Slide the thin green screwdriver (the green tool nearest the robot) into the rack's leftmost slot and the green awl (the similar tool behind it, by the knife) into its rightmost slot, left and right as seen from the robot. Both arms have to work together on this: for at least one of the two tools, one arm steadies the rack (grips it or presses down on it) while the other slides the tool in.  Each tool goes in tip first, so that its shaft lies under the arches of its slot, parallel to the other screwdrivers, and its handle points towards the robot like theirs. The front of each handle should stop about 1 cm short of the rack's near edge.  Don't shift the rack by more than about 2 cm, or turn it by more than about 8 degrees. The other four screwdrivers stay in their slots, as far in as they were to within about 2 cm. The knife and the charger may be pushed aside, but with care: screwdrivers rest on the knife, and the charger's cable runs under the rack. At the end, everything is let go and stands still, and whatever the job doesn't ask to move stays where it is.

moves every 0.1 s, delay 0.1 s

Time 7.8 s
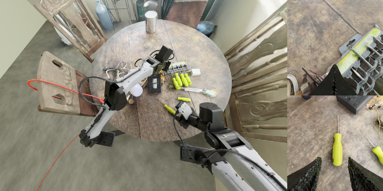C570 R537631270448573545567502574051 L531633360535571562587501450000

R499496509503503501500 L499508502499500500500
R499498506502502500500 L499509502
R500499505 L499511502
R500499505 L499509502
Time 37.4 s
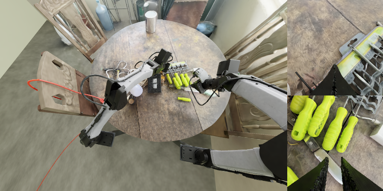C570 R574632314472586542578495562026 L532637362536569563587500450000

R474482466506469512505 L498508495498500502500
R474482465505469512506 L499508495498500502500
R474483463504469512500 L499508495498500502500
R474484463504471512506 L499508495498500502500
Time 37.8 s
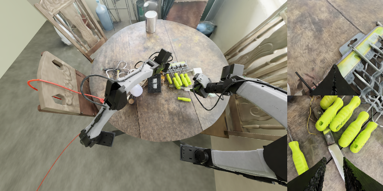C570 R571632307455582536559497581034 L532637362536569563587500450000

R476485465503474512505 L499508495498500502500
R478487469501478512500 L499508495498500502500
R480488475500484510500 L498508495498500502500
R482489478499487510500 L498508495498500502500
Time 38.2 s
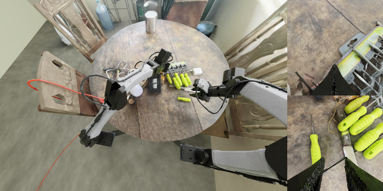C570 R568631300444578527539496592039 L532637362536569563587500450000

R484489481498489510500 L499508495498500502500
R485490481498490510500 L499508495498500502500
R485490482497490510500 L499508495498500502500
R485488483498490509500 L498508495498500502500
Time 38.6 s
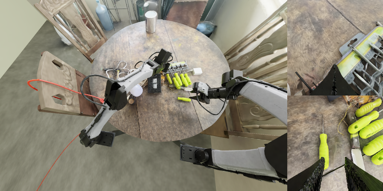C570 R566632296439576522530496595039 L532637362536569563587500450000

R485487483498490509500 L499508495498500502500
R487486487498493509500 L499508495498500502500
R489485490498496508500 L499508495498500502500
R490485493498498508500 L499508495498500502500
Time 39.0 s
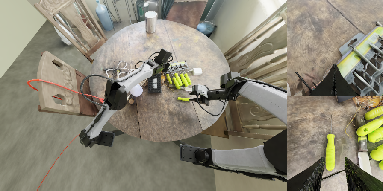C570 R565633293436575517522497598039 L532637362536569563587500450000

R490485494497499507500 L499508495498500502500
R490485494497499507500 L498508495498500502500
R490485495497499507500 L498508495498500502500
R491487494497500506500 L499508495498500502500
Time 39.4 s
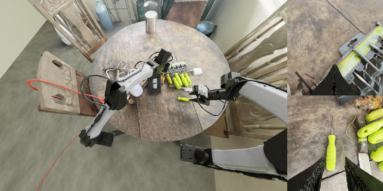C570 R564632293435574516521497598039 L532637362536569563587500450000

R493491494496500505500 L499508495498500502500
R495495494497500503500 L498508495498500502500
R497497496 L499508495498500502500
R499499498 L498508495498500502500
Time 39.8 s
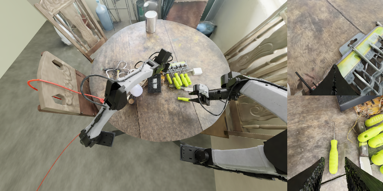C570 R563629292431571515521500598039 L532637362536569563587500450000

L498508495498500502500
L499508495498500502500
L499508495498500502500
L499508495498500502500
R500505500 L499508495498500502500
R501510500 L498508495498500502500
R502517500 L498508495498500502500
R502523500 L499508495498500502500
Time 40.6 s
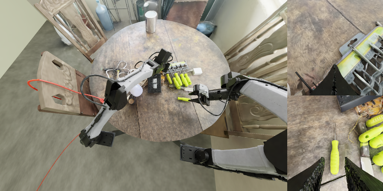C570 R562629291431571514521501598039 L532637362536569563587500450000

R502526500 L498508495498500502500
R503522501 L499508495498500502500
R503520502 L499508495498500502500
R503519502501501499500 L498508495498500502500
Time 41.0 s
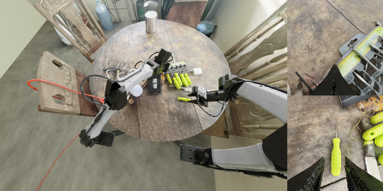C570 R562633291431571514520501598039 L532637362536569563587500450000

R503520501 L499508495498500502500
R503521500 L498508495498500502500
R504521501 L498508495498500502500
R504520501 L498508495498500502500
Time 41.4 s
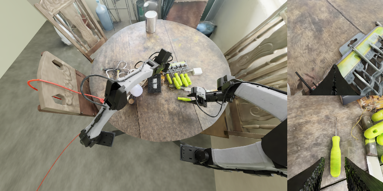C570 R562636291431571514520501598039 L532637362536569563587500450000

R503517501 L499508495498500502500
R503514500 L499508495498500502500
R503511500 L498508495498500502500
R503511500 L498508495498500502500
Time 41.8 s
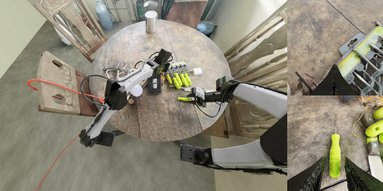C570 R562638291431571514520500598039 L532637362536569563587500450000

R503511500 L499508495498500502500
R503511500 L499508495498500502500
R503509499 L499508495498500502500
R502506500 L499508495498500502500
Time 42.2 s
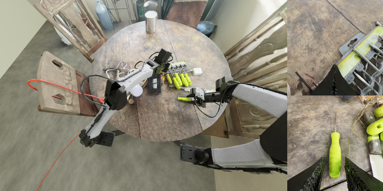C570 R563639291431571514521500598039 L532637362536569563587500450000

R501502500 L499508495498500502500
L499508495498500502500
L499508495498500502500
L499508495498500502500
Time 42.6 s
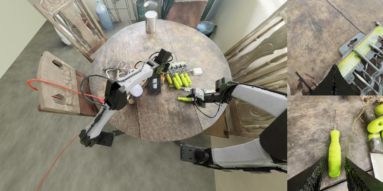C570 R563640291431571515521500598039 L532637362536569563587500450000

L499508495498500502500
R500500499500500500471 L499508495498500502500
R500500499499500500471 L499508495498500502500
R500500500500500500485 L498508495498500502500
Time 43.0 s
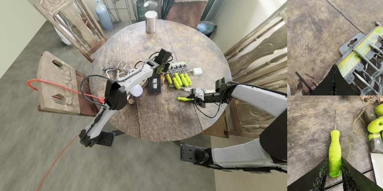C570 R563640291431571515521500598024 L532637362536569563587500450000

R500500500500501500491 L499508495498500502500
R500500500500500500491 L499508495498500502500
R500500500500500500491 L498508495498500502500
R500489500500500503490 L499508495498500502500
R500479500501500506490 L499508495498500502500
R507473503502506508490 L499508495498500502500
R513468507503512509490 L499508495498500502500
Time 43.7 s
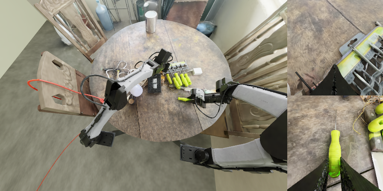C570 R564640290430570515522501597021 L532637362536569563587500450000

R519471511503518507490 L498508495498500502500
R521473513503523504490 L498508495498500502500
R521477516503526503490 L499508495498500502500
R522482519504527502490 L499508495498500502500
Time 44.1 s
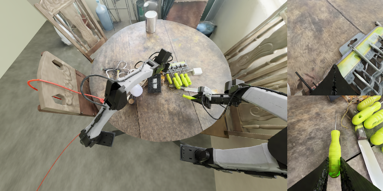C570 R571636292431567527539503592021 L532637362536569563587500450000

R524483524505528501490 L499508495498500502500
R524483527505529501490 L498508495498500502500
R524482530506529500490 L499508495498500502500
R525482533506530498490 L499508495498500502500
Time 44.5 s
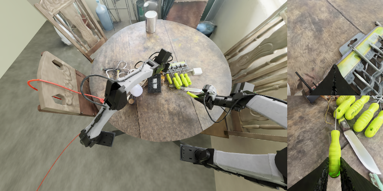C570 R576635294440567544563506578021 L532637362536569563587500450000

R526483535506530497490 L499508495498500502500
R527483537506531496490 L499508495498500502500
R526482540507531496490 L498508495498500502500
R524480541507531495490 L499508495498500502500
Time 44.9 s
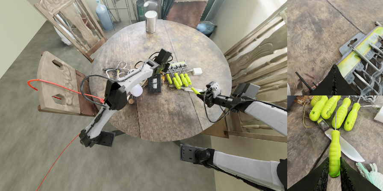C570 R582635300454568557582508556021 L532637362536569563587500450000

R518481543506527494490 L499508495498500502500
R516482542506524493490 L499508495498500502500
R514482537506518494490 L498508495498500502500
R512485533505513494490 L499508495498500502500
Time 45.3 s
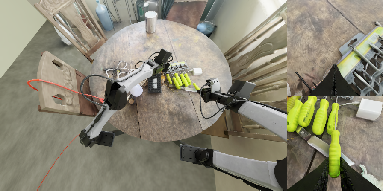C570 R585636307470571564593507536021 L532637362536569563587500450000

R511488531504508494490 L499508495498500502500
R508489531504504493490 L499508495498500502500
R506489529504502493490 L499508495498500502500
R504489526503502494490 L498508495498500502500
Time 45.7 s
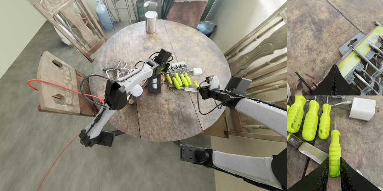C570 R586637311476573564595506529021 L532637362536569563587500450000

R503491523502502495490 L499508495498500502500
R502493521501501495490 L499508495498500502500
R502492519501501495490 L498508495498500502500
R503491516502501496490 L499508495498500502500
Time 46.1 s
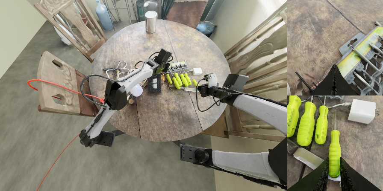C570 R586638314478575562596504529021 L532637362536569563587500450000

R503489515503501496490 L499508495498500502500
R503489514504501496490 L499508495498500502500
R503488514504501497490 L498508495498500502500
R503488515504501497490 L499508495498500502500
